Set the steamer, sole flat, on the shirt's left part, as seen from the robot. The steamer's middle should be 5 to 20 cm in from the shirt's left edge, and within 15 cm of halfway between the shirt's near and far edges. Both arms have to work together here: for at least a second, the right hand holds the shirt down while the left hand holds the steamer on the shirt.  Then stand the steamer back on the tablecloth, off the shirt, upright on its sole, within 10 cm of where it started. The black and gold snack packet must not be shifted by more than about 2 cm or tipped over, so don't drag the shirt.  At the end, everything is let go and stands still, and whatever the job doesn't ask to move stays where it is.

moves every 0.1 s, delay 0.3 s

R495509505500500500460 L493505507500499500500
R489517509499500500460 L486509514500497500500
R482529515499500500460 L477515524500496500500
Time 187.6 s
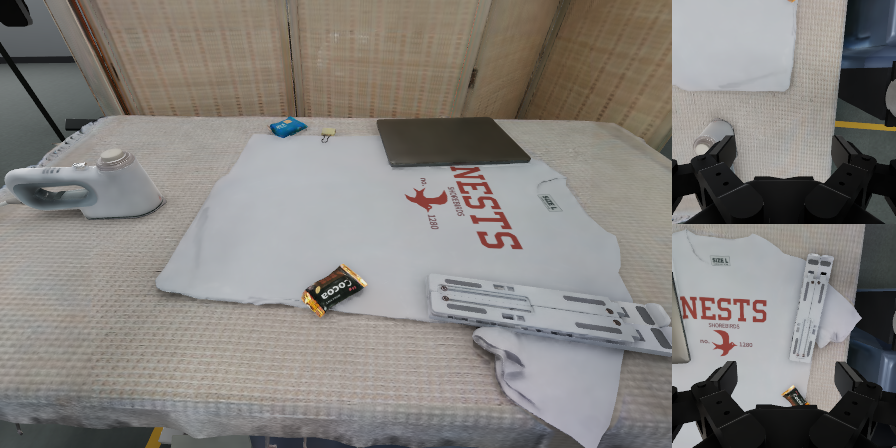C543 R559510312499600504498504400085e557429190 L435513312499600501497501400085e432429193

R476540519498500500460 L469521531499496500500
R472547521497501500460 L466525534498496501500
R471550521497501501460 L464527537497498501500
R471550521497501501476 L464527538497498501500
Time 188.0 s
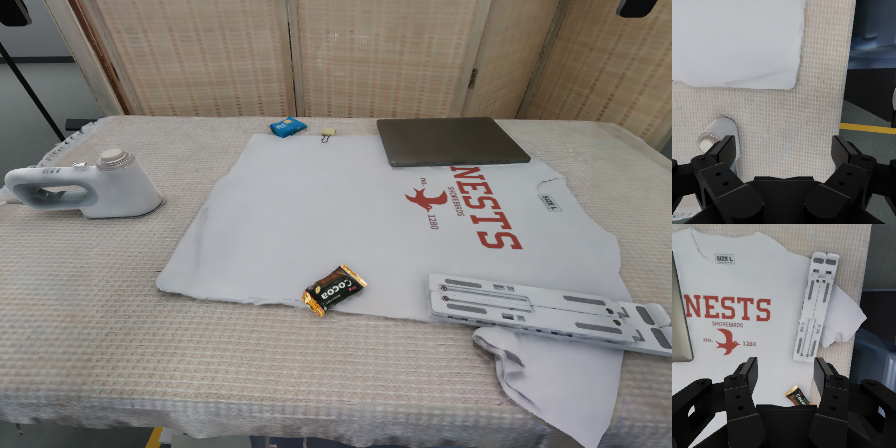C543 R557513315500600506499506400040e558428194 L431515316500600503501503400085e432427197

R471550521497501501491 L464526538497499501500
R472549520497502501500 L464527538497499501500
R472550520497502502500 L464527537497499501500
R472549519497502502500 L465528537497499501500
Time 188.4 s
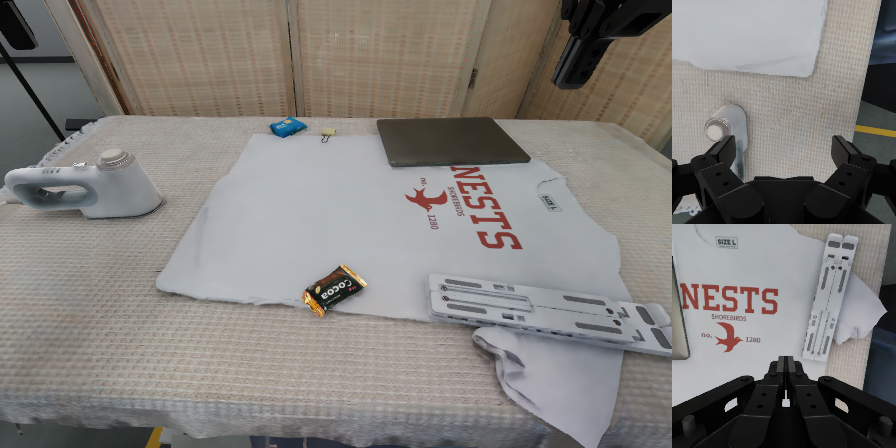C543 R550525321501600505500505400001e557424205 L422522325500600503505503400085e432423209

R473549519497502502499 L465530536497499501500
R473549520497502502499 L465531536498499501500
R473549521497502502499 L466532535498499501500
R473549522497501501499 L467534534498498501500
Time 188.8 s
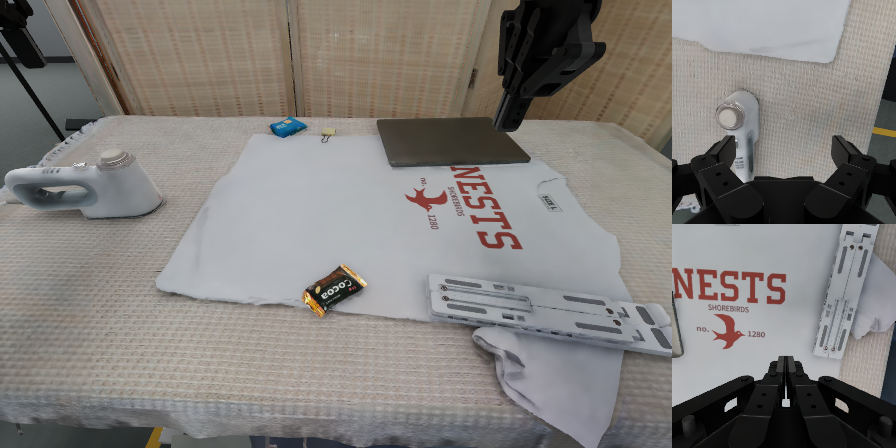C543 R543538326501600505500505400001e556421219 L413528335500600502509502400085e430421224

R474550522497501501499 L469535533
R476547520497501501499 L472533531498499500500
R482538516497501500499 L479526525
R486533514 L483523522499499499500
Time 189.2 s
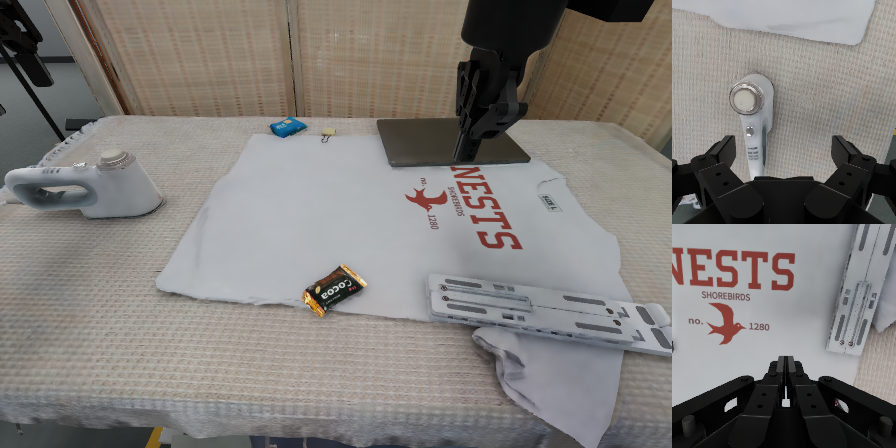C543 R537550331500600504499504400001e554421233 L404536343499600501512501401085e429421238

R489528513 L486520519
R490525512 L488518517500499498500
R491523510 L489517515
R491521509 L490516513500499498500
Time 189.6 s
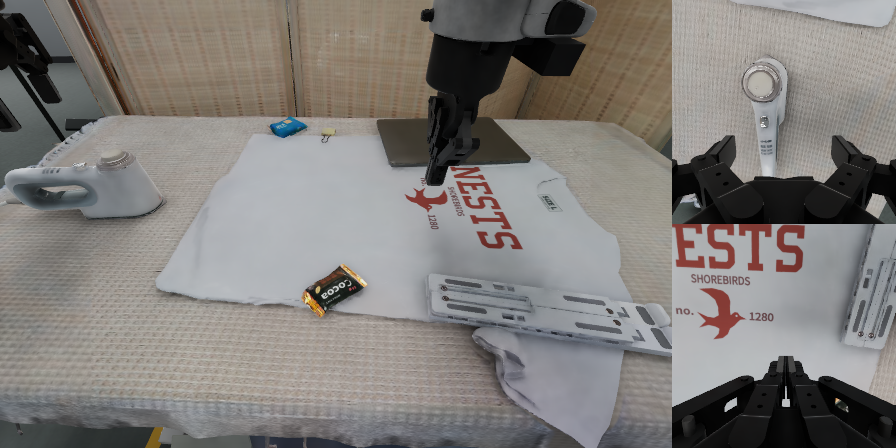C543 R533559334499600502498502400001e553423245 L399543349498600500514500401085e427423248

R493518507 L492513511
R494517507 L493512510
R494516507 L494511510500499498500
R494516507 L494512510
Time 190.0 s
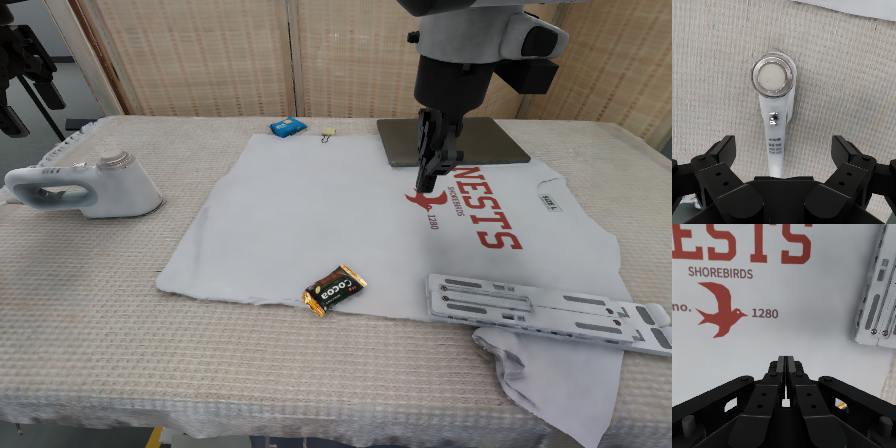C543 R531563336499600502498502400001e553424250 L396546352498600500515500401085e427425253

R493517507499500499499 L493512510500498498500
R494516506 L493512509
R495514505 L495510507
R496511504 L496508506
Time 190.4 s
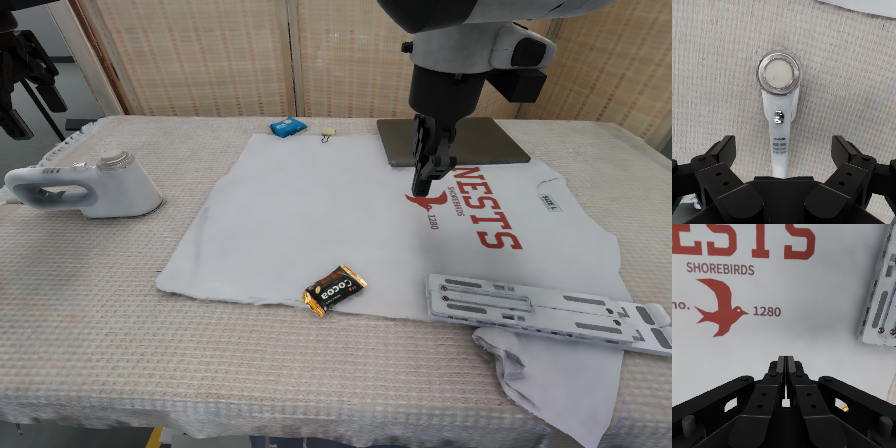C543 R530566337499600501498501400001e552425253 L395548353499600500517500401085e426425255

R497510504 L498507505
R497508504 L498506505
R497508503 L498506504
R498506502 L498506504
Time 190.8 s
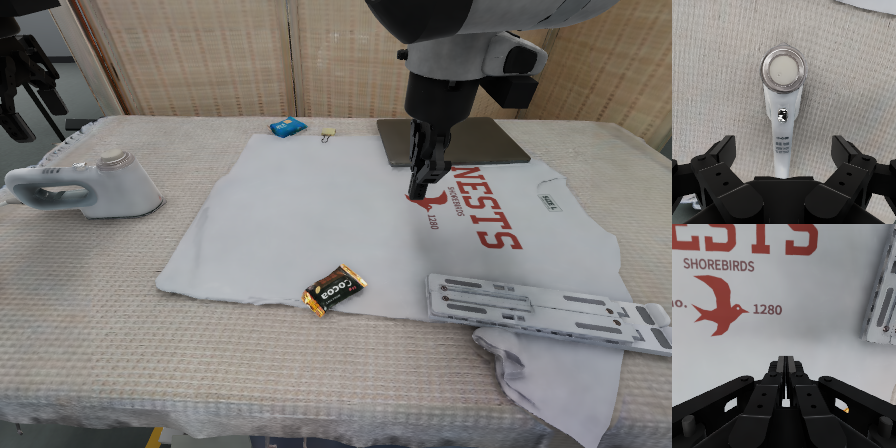C543 R529567337499600501498501400001e552426255 L394549354499600499518500402085e426426257

R499504501 L498505503
L499502502
hold
R501497500
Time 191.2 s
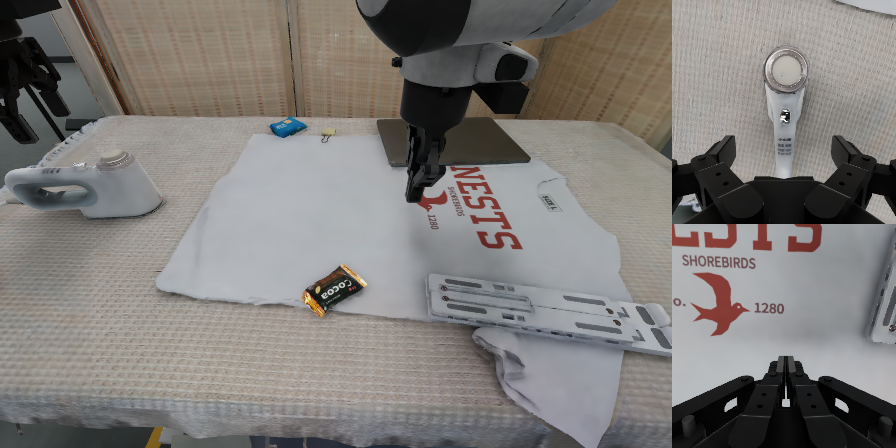C543 R529569338500600500498500400001e552426257 L394550355500600500518500402085e426426258

R501497499 L501498499
R501498499 L501499498
R501498499 L501499498
R501498499 L501499498
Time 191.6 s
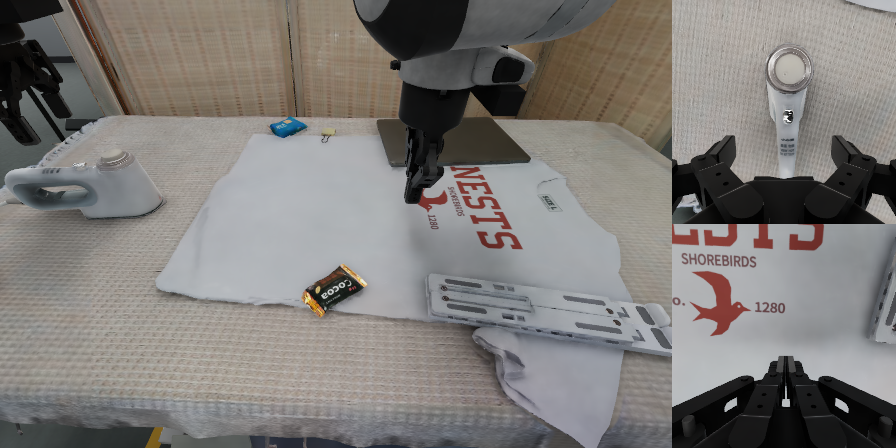C543 R529569339500600501498501400001e552427258 L394550356500600500518500402085e425427260

R501498499 L501499498
R501498499 L501499498
R501498499 L501499498
R501505499 L502510497
R501512499 L503521497
R501521499 L503535497500501500500
R501528498 L503544498
R501529498 L502541499
R502528497 L502538501
R502524498 L502531502
R502520499 L502526503
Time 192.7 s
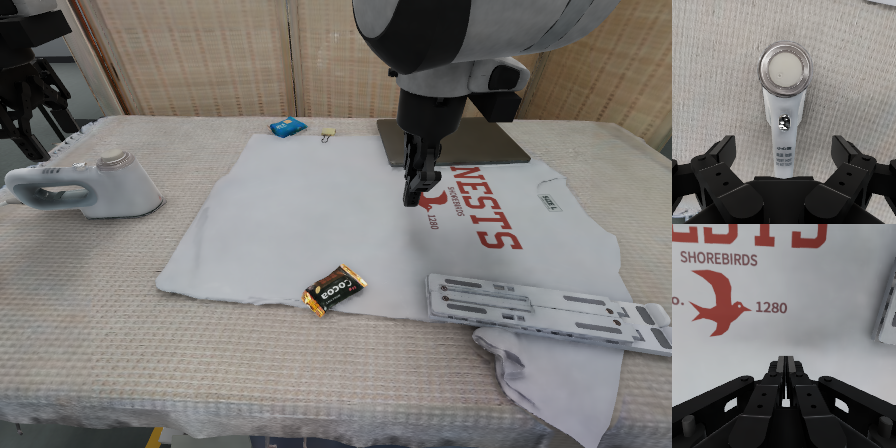C543 R528573339500600501498501400001e552428261 L394560354500600500517500401085e425429263

R501515500 L502519503
R501514500 L502516502
R501513501 L502515502
R501514501 L502514502
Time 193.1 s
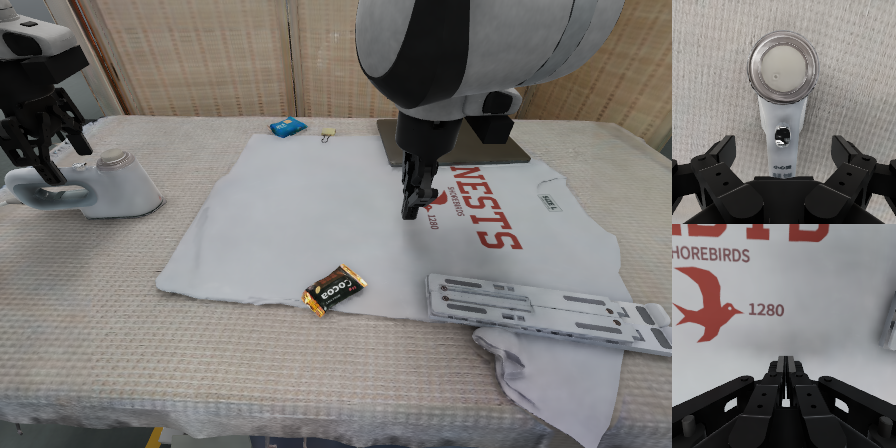C543 R529578338500600501498501400001e551430265 L394567354500600499517499401085e425431268

R501515501 L502511502
R500516501 L502509502
R500515501 L502506502
R500514501 L501505502
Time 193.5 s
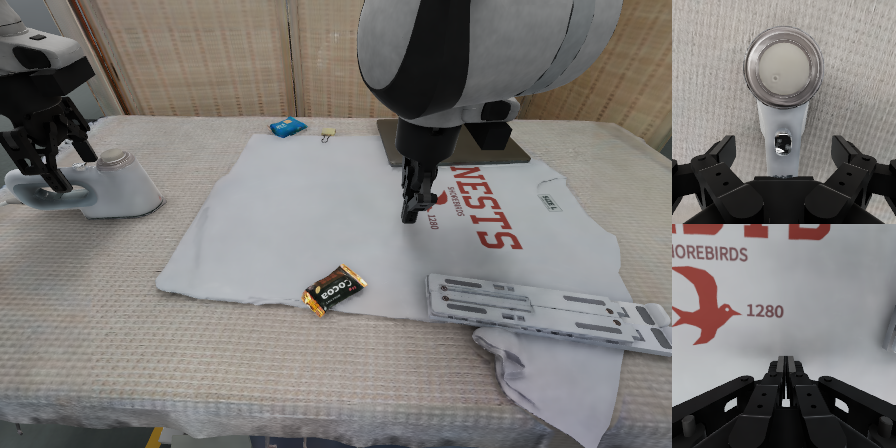C543 R529580338500600501498501400001e551431266 L394570354500600499517499401085e424432270

R500513502 L501504502
R501513502 L501504502
R501511503 L501504502
R501510503 L501504501
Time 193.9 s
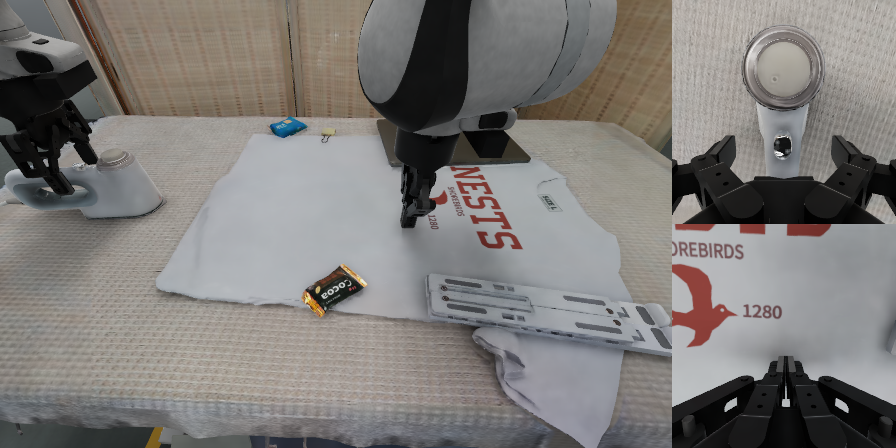C543 R529582338500600501498501400001e551432268 L394571354500600499517499401085e424433271

R500508503 L501502501
R500508503
R500507503
R500507503
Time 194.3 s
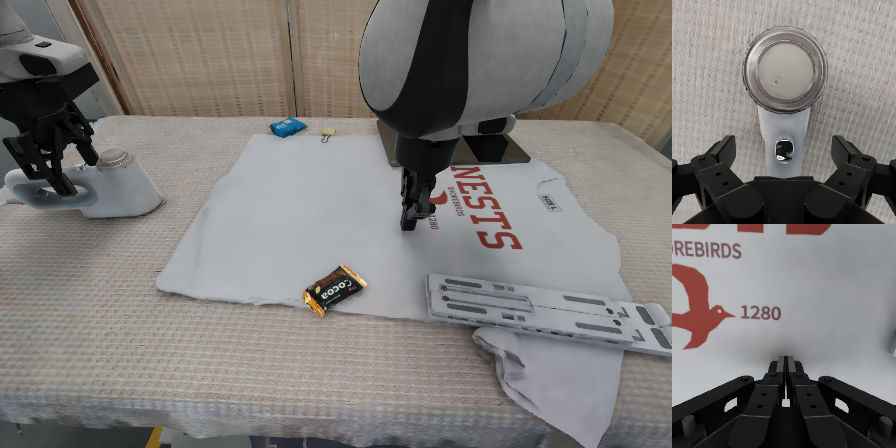C543 R529583337500600501498501400001e551432269 L394572354500600500517500401085e424433271

R500505503
R500503502
R500502501
R500502501
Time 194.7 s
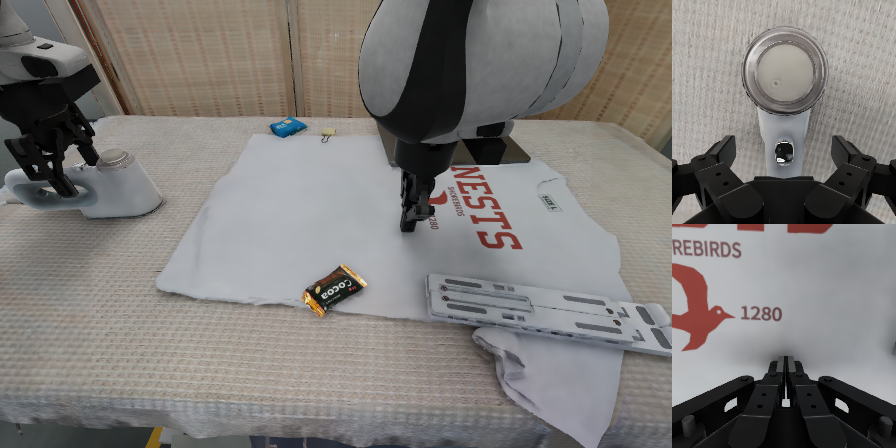C543 R529584338500600501498501400001e551433269 L395572354500600500517500401085e424433271

R500502501
R500502501
R500502501
R500502501
R500502501
R500502501
R500502501
R500502501
R500502501 L500500499500501500460
R500503501 L500500499500501500460
R500504501 L500500499500501500460
R500505501 L500500499500500500460
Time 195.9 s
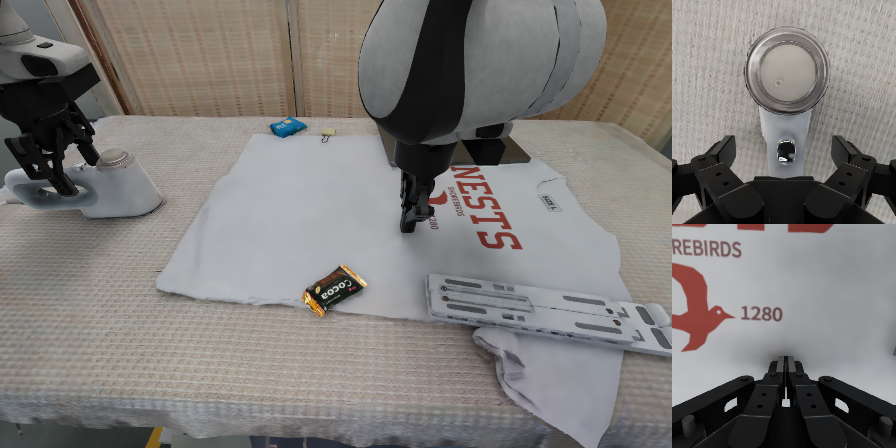C543 R529584338500600501498501400001e551433270 L394572355500600500517500401084e424433271

R500505501 L500500499500500500460
R500506501 L500500499500500500460
R500506501 L500500499500500500460
R500506501 L500500499500500500460
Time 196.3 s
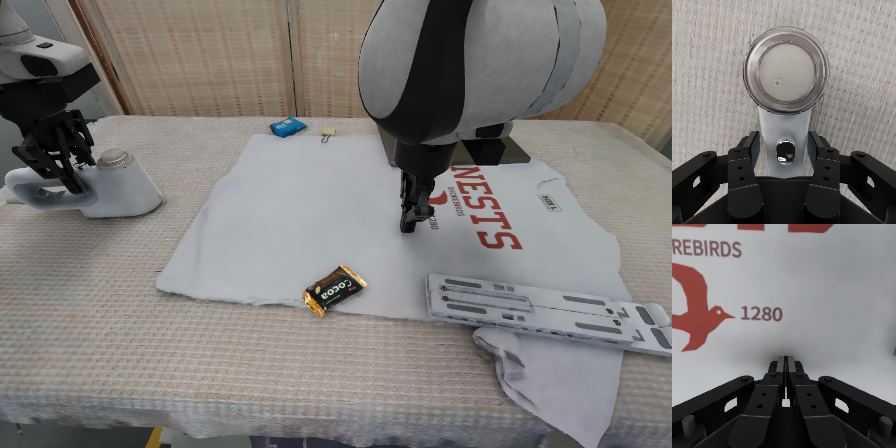C543 R529584338500600501498501400001e550433270 L394572355500600500516500401040e424433271

R500506501 L500497499500500500460
R500506502 L500494499
R500506501 L500487499
R500506501 L500482499
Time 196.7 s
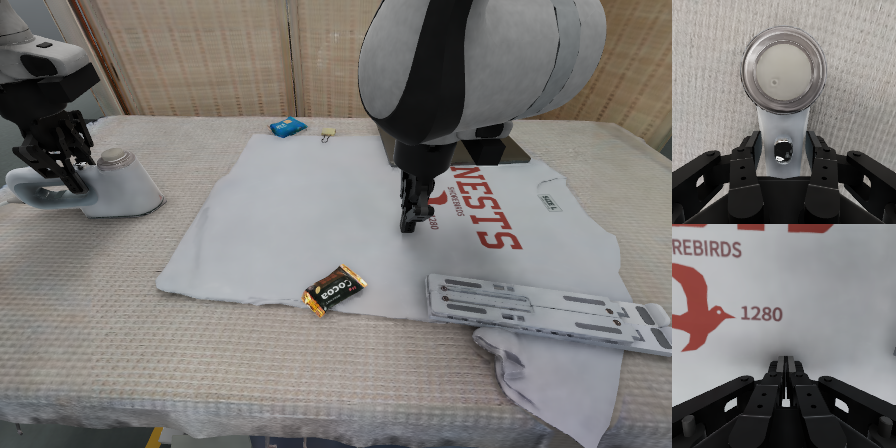C543 R529584338500600501498501400001e550433270 L394572355500600500516500401040e424433271

R500506501 L500479499
R500506501 L500476500
R500506501 L499476500
R500506501 L499477499
R500506502 L498479499
R500506501 L498481499
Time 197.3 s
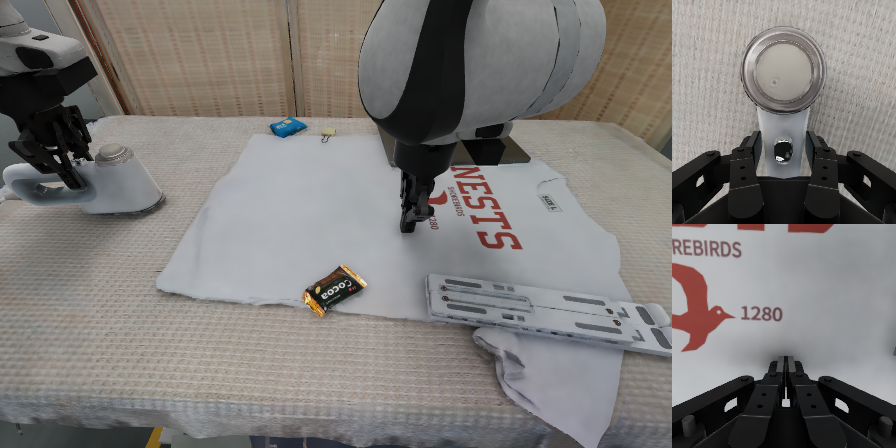C543 R529584338500600501498501400001e550433270 L395569355501600500516500401040e424432269

R500506501 L498482499
R500506501 L497482499
R500506501 L497484499
R500506502 L497486499
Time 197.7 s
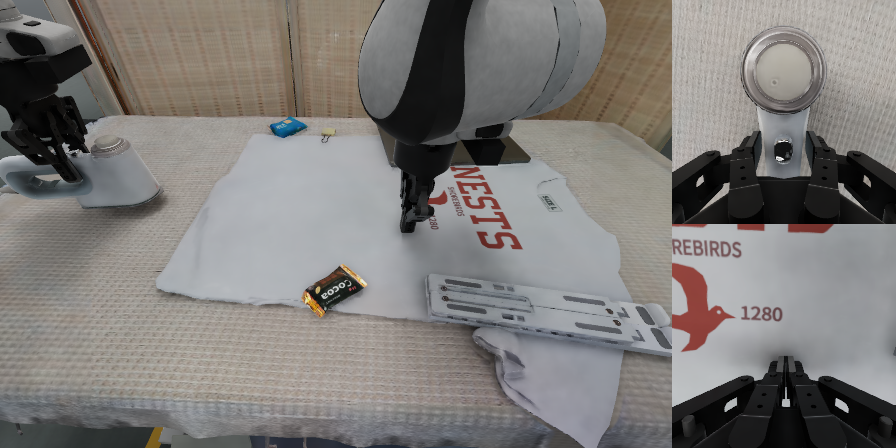C543 R529584338500600501498501400001e550433270 L395566355501600500516500401040e424431267

R500506501 L497488499
R500506502 L497489499
R500506501 L497490499
R500506502 L498492499
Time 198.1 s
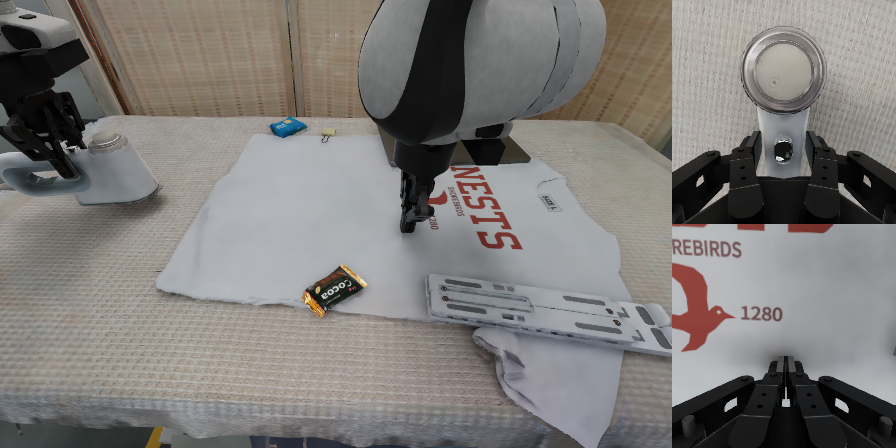C543 R529584338500600501498501400001e550433270 L395564355501600500517500401040e425430266

R500506501 L499496500
R500506501
R500506502 L502502500
R500506501 L502503500
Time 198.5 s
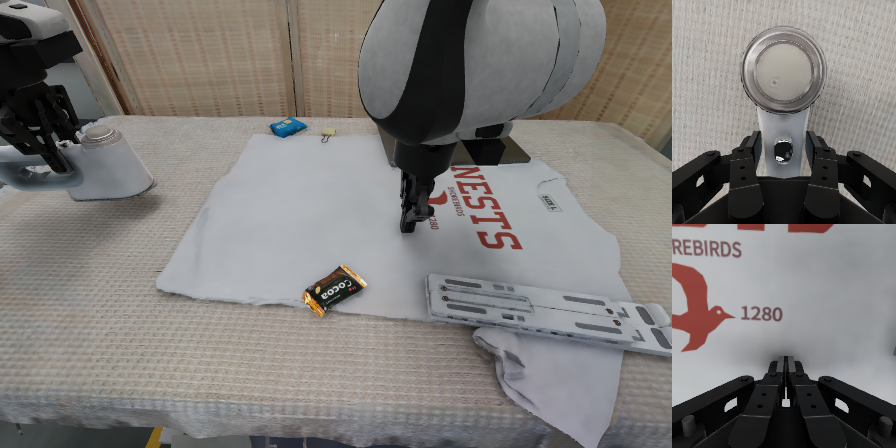C543 R529584338500600501498501400001e550433270 L394561354500600500515500401040e425429265

R500506501 L502503500
R500506501 L501503500
R500506501 L500503500
R500506501 L499503500
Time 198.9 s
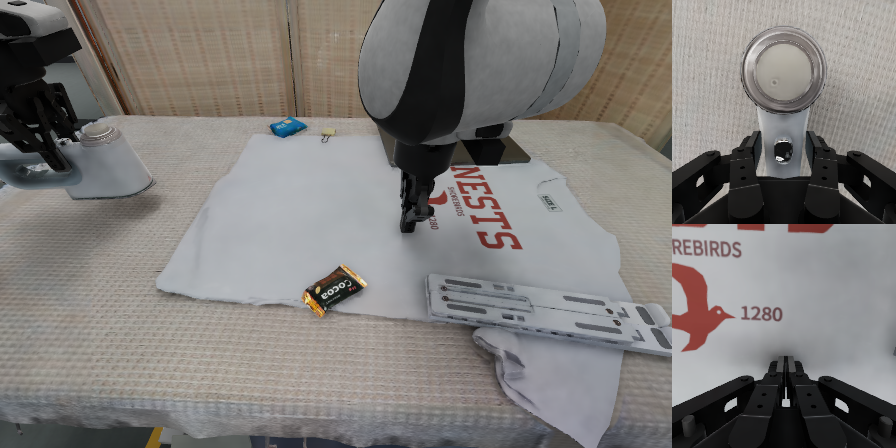C543 R529584338500600501498501400001e550433270 L394561355500600500516500401040e425429264

R500506501 L499502500
R500506501 L499502501
R500506501 L499502501
R500506501 L500502501
